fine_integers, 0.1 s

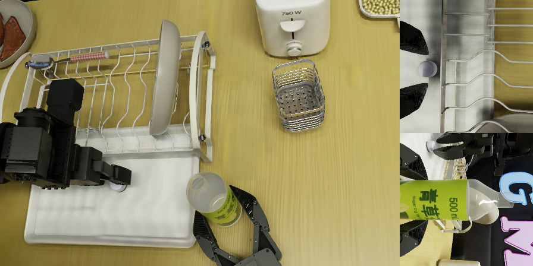R 295 -51 71, 84 54 -1, 54 -84 0, 61. L 327 166 40, 6 0 -100, 5 -100 0, 48. Camera 168 -207 718, 34 27 -90, 9 -96 -26
29494,-5145,7090,-19044,-5609,-18840,6124,32691,16552,3995,-31376,-721,-1004,4788

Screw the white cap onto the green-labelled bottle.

29491,-5147,6912,-19053,-5590,-18849,2113,32776,16562,3591,-31364,-745,-1030,4746
